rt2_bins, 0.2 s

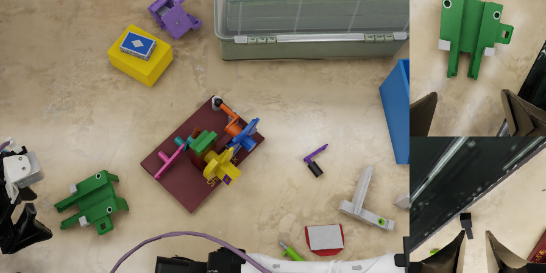R 57 -23 46, -1 9 -100, 70 71 6, 26. L 167 308 80, 21 -67 -71, -83 -51 23, 86. Camera 1 1 849, 38 1 -93, 0 -100 -1

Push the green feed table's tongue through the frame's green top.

0 129 129 128 129 128 128 180 125 116 113 129 116 118 11
